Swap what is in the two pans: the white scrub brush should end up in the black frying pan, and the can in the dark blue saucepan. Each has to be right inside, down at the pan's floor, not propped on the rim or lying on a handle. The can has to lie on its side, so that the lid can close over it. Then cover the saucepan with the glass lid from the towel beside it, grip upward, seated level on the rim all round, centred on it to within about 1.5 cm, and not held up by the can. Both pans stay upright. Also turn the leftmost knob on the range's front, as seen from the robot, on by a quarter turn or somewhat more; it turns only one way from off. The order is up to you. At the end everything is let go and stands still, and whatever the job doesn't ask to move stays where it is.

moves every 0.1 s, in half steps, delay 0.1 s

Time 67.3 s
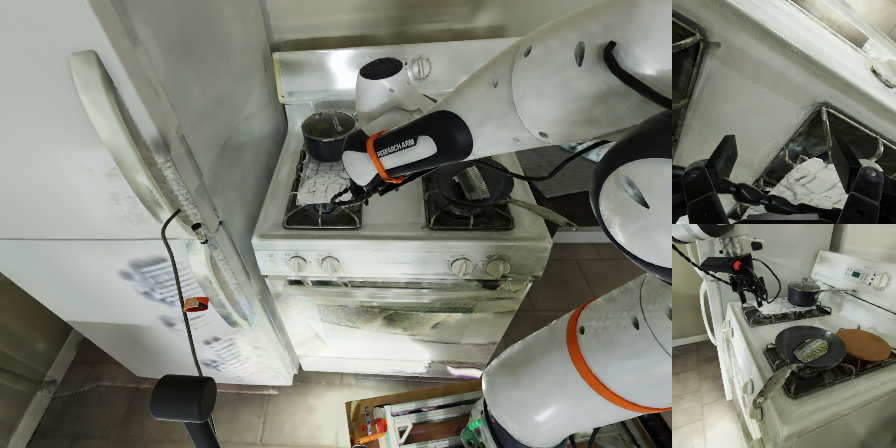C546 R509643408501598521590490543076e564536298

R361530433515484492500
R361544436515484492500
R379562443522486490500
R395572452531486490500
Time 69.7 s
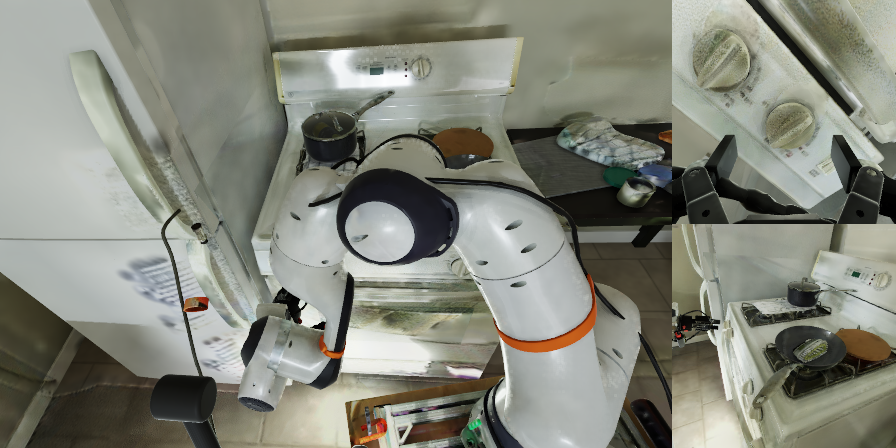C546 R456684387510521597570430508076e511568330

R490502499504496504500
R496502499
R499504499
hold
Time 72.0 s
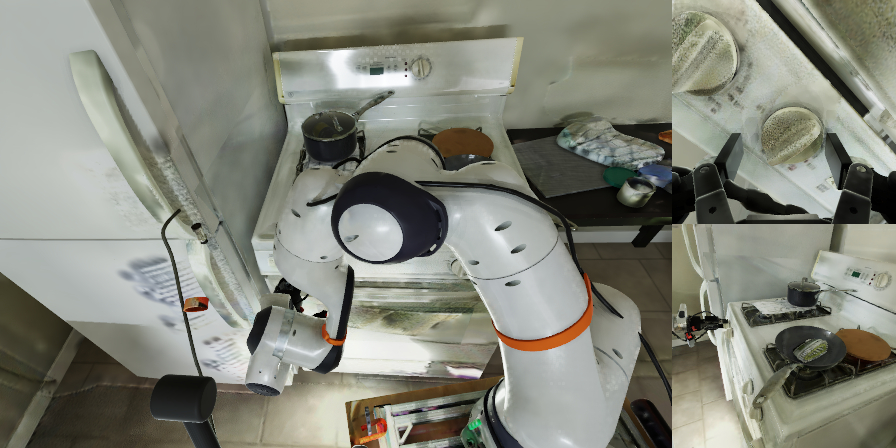C546 R456685396509516598572431505067e510570333

R499512504493498499500
R499512504493498499500
R502510504493500499500
R500506503
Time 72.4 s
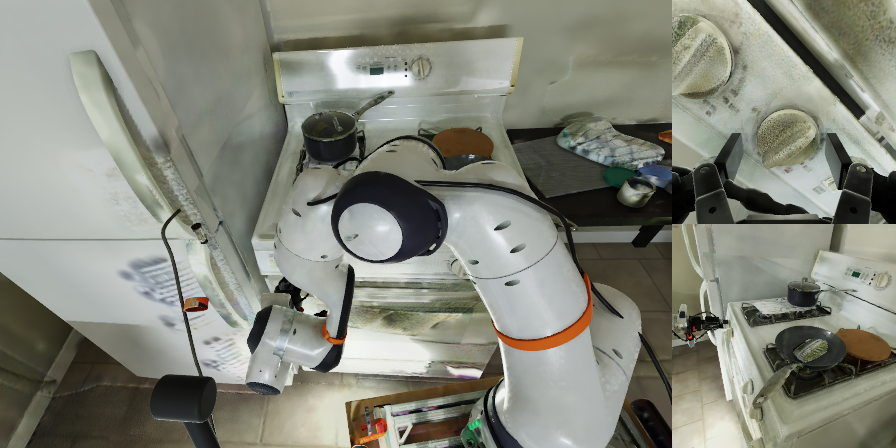C546 R455686396508518598572431507067e511570333

hold
hold
R498496496
R498496496
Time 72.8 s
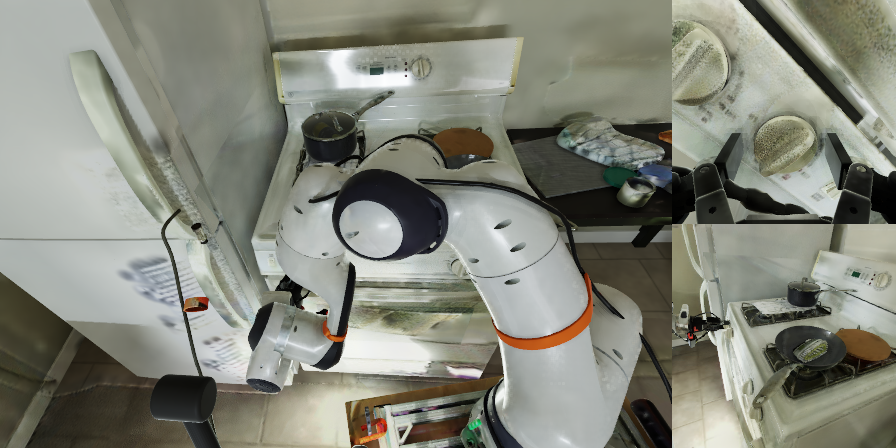C546 R456687397508520598572431508067e511570334

R500496497
R503496500
R503496500
R503496500
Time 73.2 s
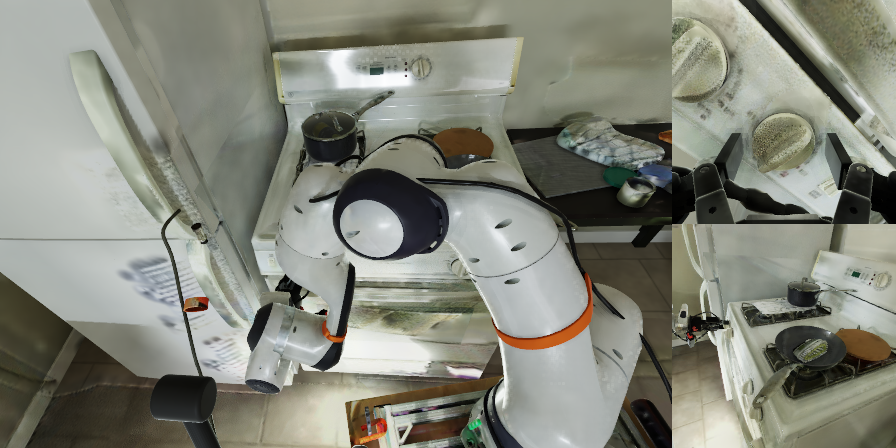C546 R455687397508520598572431508067e511570334

R503496500
R503496500
R503496500500500500460
R501496499500500500460
R501498499500500500460
R501500499500500500460
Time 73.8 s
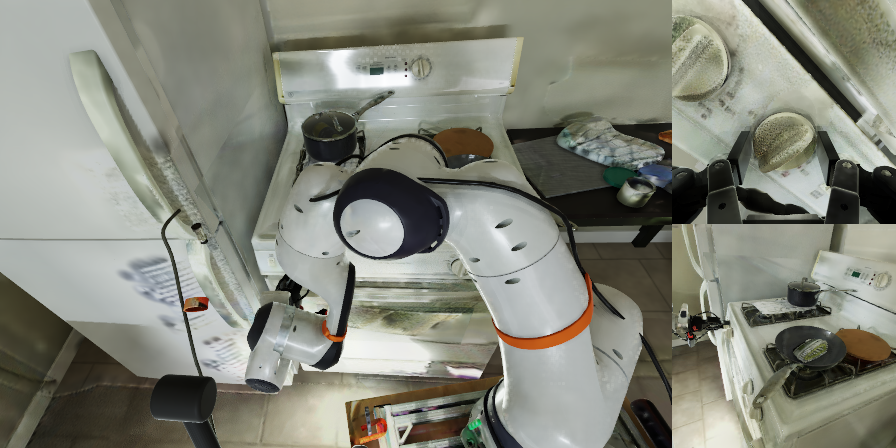C546 R455687397508520598572431508053e511570334

R504498498500500500460
R504498498500500500460
R504498498500500500460
R504498498
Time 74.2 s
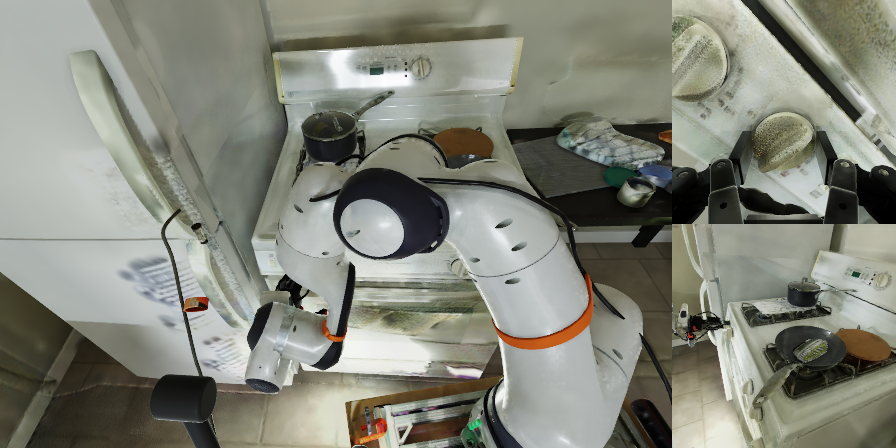C546 R455687397508520598572431508052e511570334

R504498498
R504498498
R504498498
R504498498497492459490
R504500498493484418490
R504500498492476387490
R504500498490474372490
R504500498490472366490
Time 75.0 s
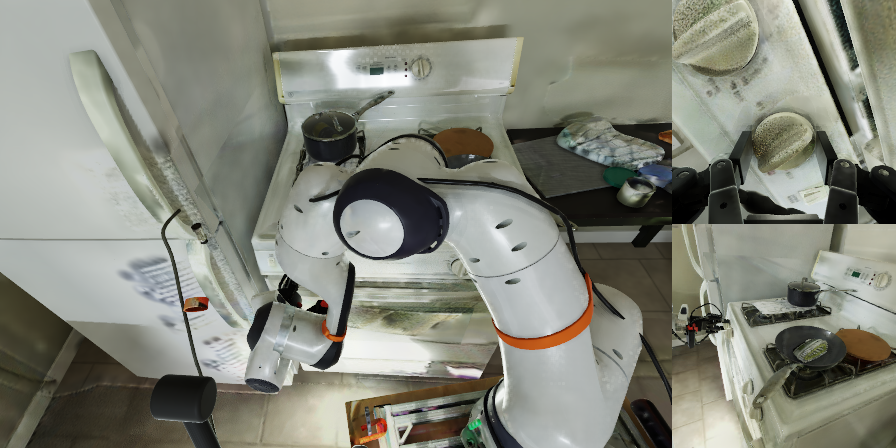C546 R455687397508521598540410516052e511570334

R504500498488472365490
R504498498490472363490
R504498498490472363490
R504498498490472363490
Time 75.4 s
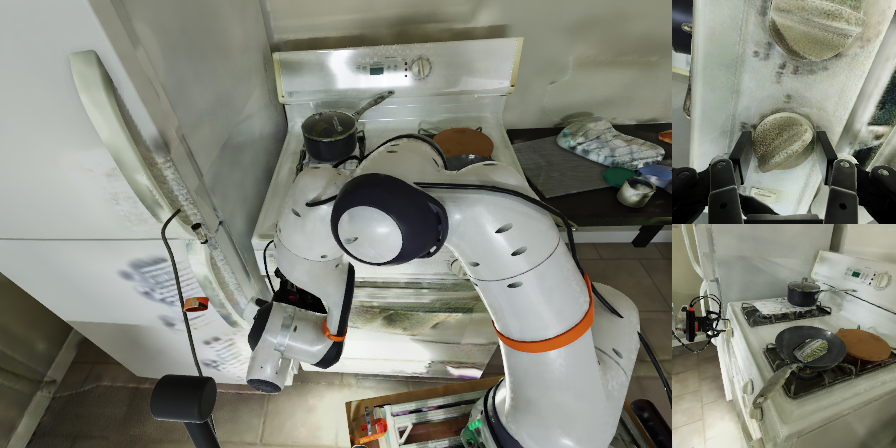C546 R455687397508521597461411523052e510570332

R504498498490472363490
R503498500494480405490
R503496500498490446490
R503496500500496476490
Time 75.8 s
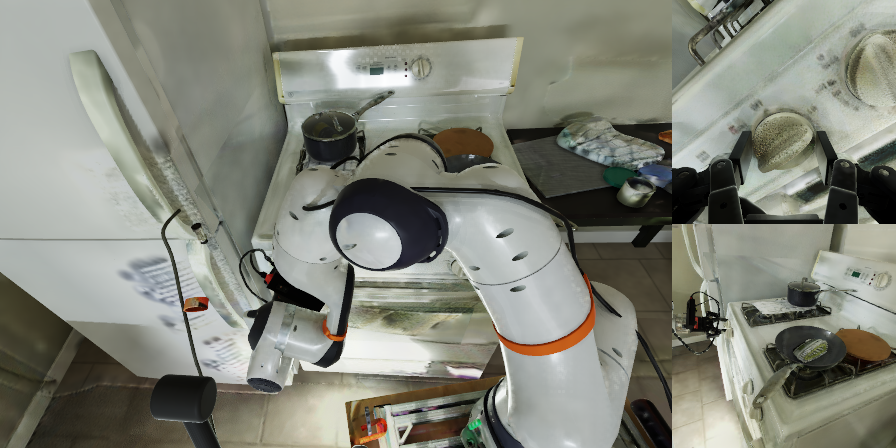C546 R455687397508522597420443520052e510569330

R503496500502498489490
R503496500
R503496500
R503496500
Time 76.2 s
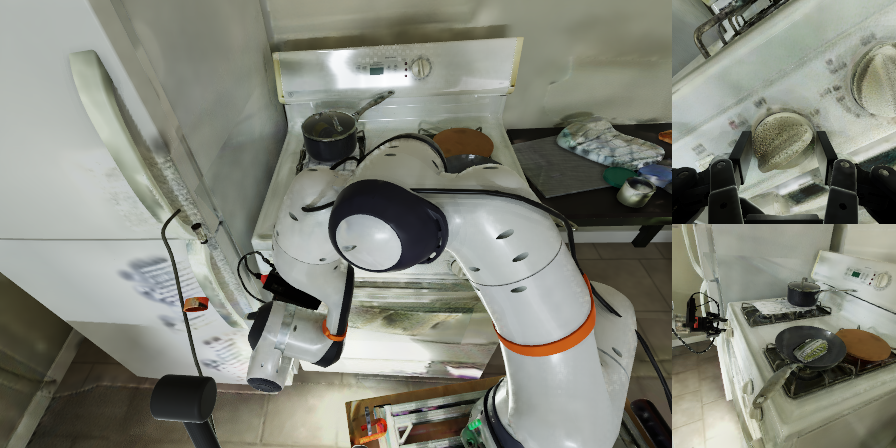C546 R455687397508522597416450519052e510569330

R503496500
R503496500
R503496500
R503496500
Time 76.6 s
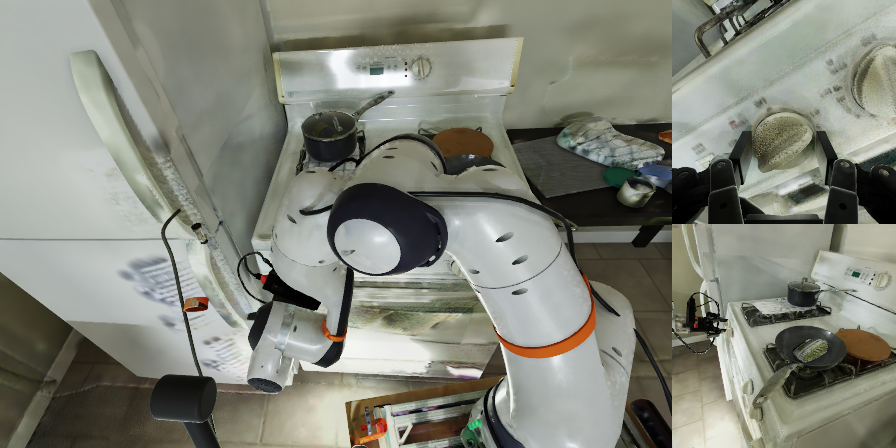C546 R455687397508522597415450518052e509569329

R503496500
R503496500
R503496500501500501516
R503496500501500501516
R503496500501500501516
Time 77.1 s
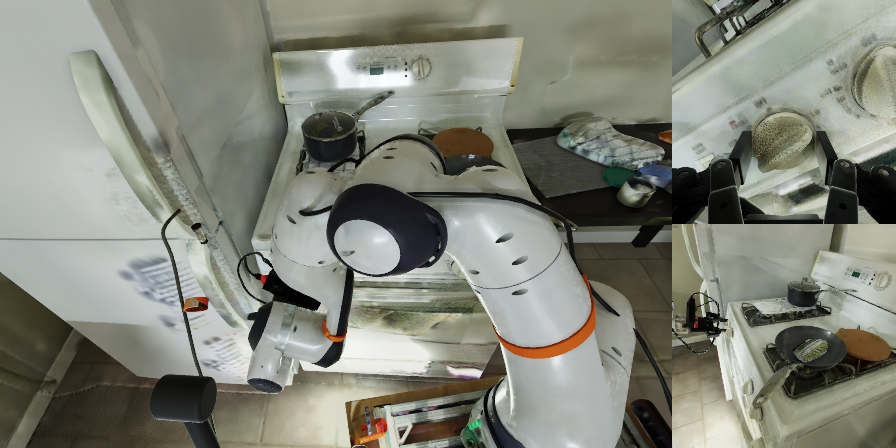C546 R456687397508521597415450518055e509569329

R500498500501500501510
R496502499
R493504499
R494506500
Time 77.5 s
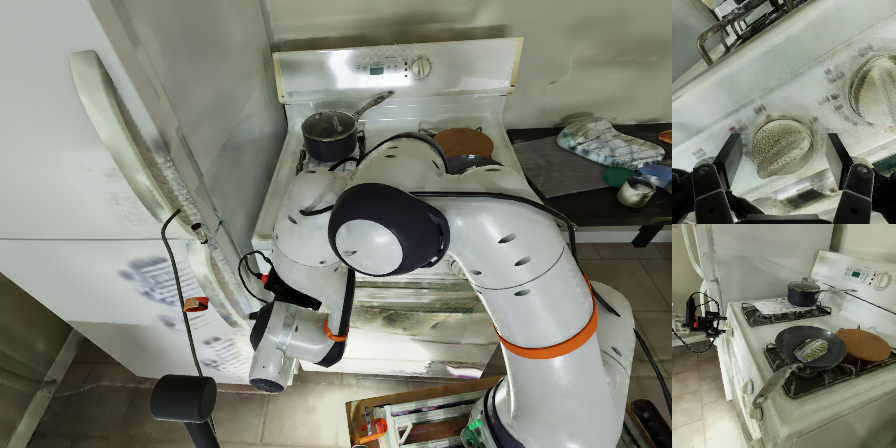C546 R456686397508520598415450518068e510568328

R494506500
R496506502
R496506502
R496506502
R496506502
R493500472
R490494445
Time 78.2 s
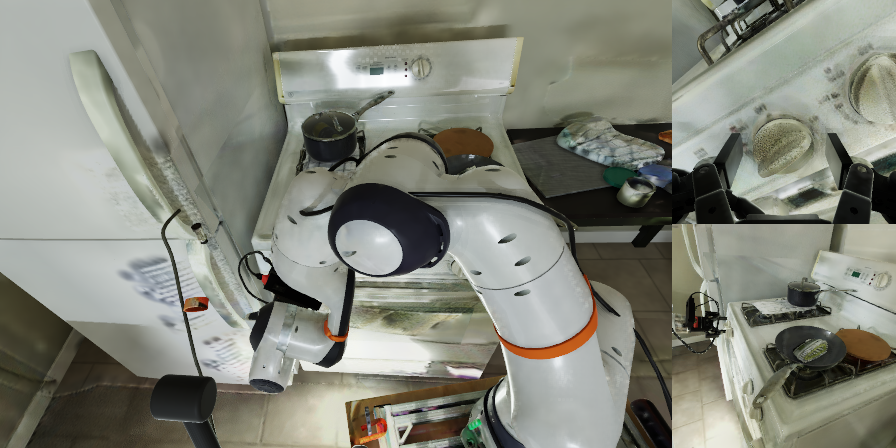C546 R456686396508520598415450518068e509568328

R490490425
R492484414
R497486438
R505488464
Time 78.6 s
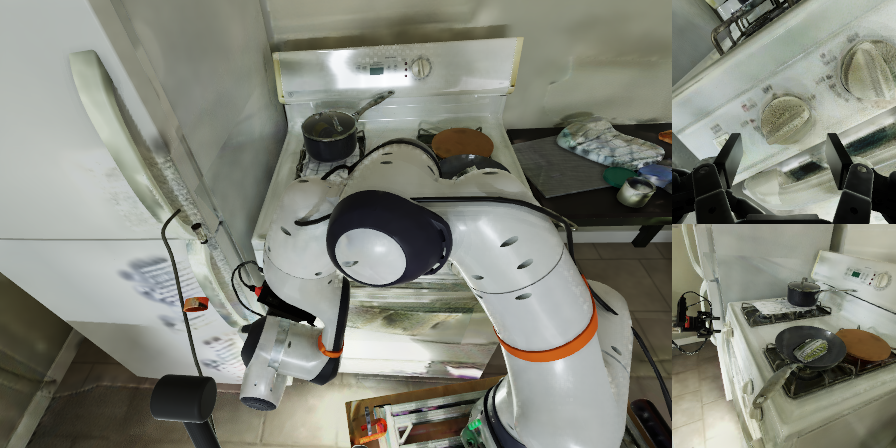C546 R453685387508521597416449518068e508568325

R512490490
R516492501
R514492502
R514492502
R513492501
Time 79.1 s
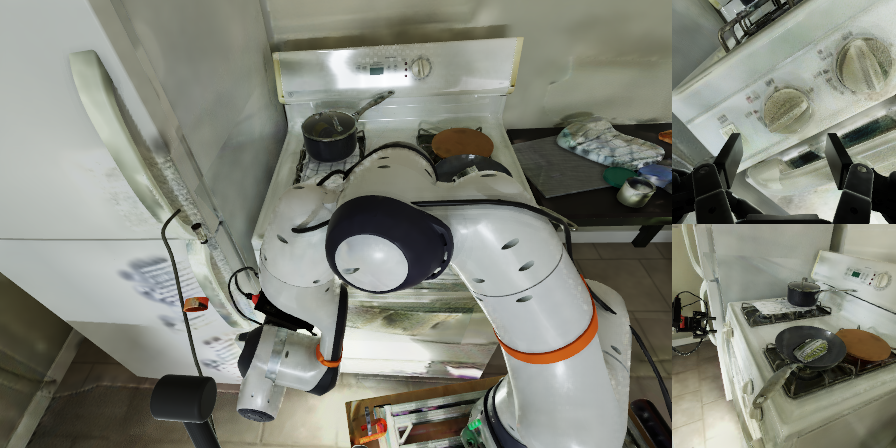C546 R453685384508520598416449517068e507568324

R510492501
R506494500
hold
R497502497
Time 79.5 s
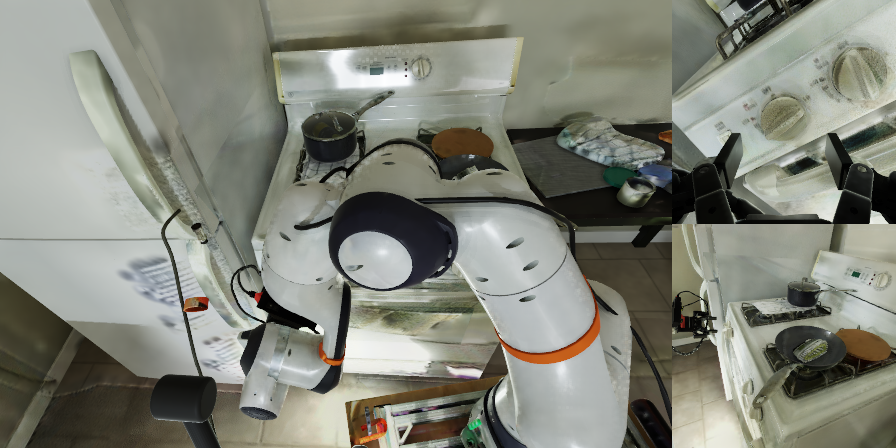C546 R455683384508520598415450518068e508566323

R497504497
R497504497
R497504500
R497504500
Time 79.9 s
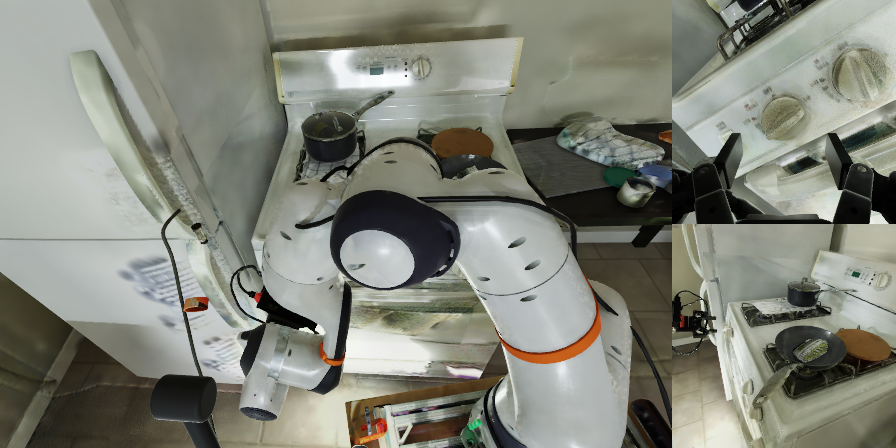C546 R455683384508520598416449518068e509566323

R499504501
R499504501
R497504500
R497504500
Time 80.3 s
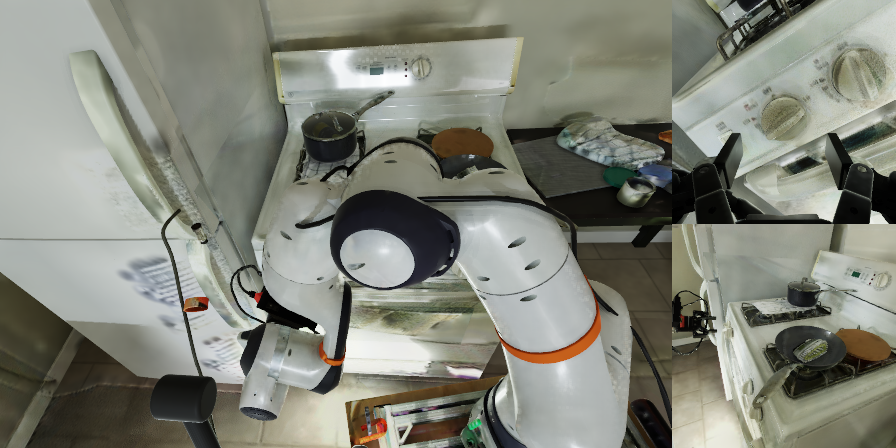C546 R455683384508520598416449518068e509566323

R497504500
R497504500
R497504500
R497504500
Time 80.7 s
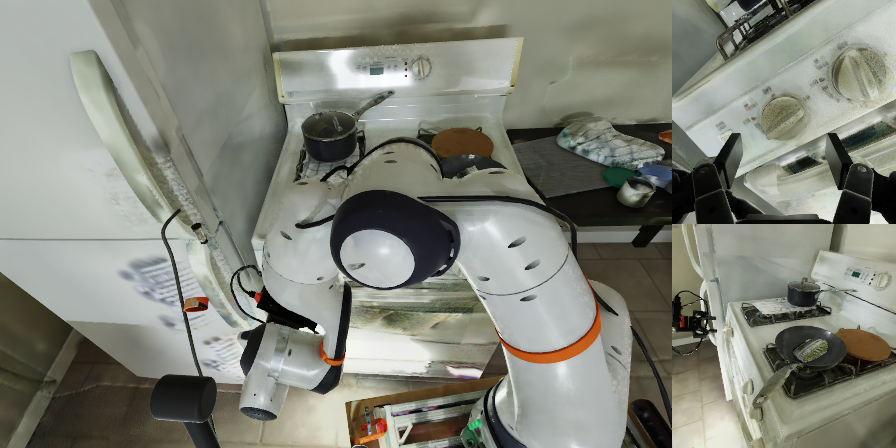C546 R455683384508520598416449518068e509566323

hold
hold
hold
hold
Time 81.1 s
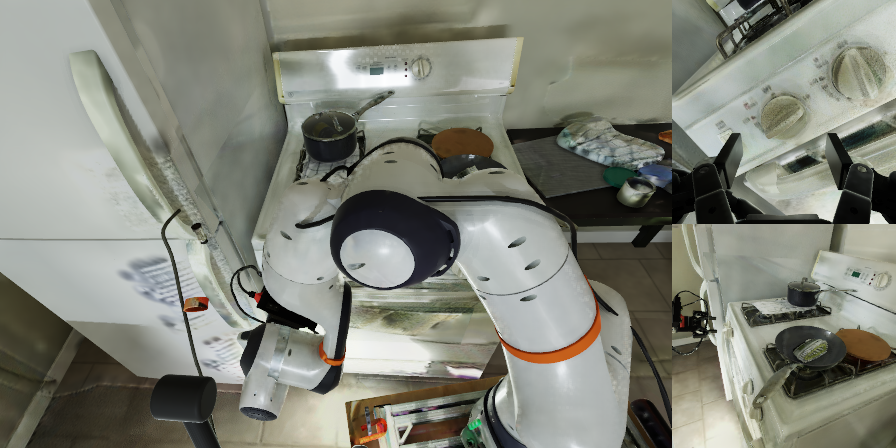C546 R455684384508521598416449518068e509566323

done
